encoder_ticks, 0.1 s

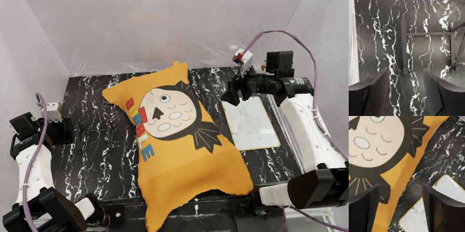R joints 0 81 84 -45 -40 -28, 358 -203 290, 56 65 -51, 75 -66 -1, 66. L joints 33 68 48 -26 24 23, 291 426 147, 76 0 -66, 0 -100 0, 52. Camera -102 18 841, 55 -3 -84, -5 -100 0
2051,2966,3007,1535,1592,1726,66,2424,2821,2595,1749,2324,2307,52

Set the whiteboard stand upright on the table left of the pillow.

2051,2966,3007,1535,1592,1726,67,2424,2824,2594,1750,2322,2306,53
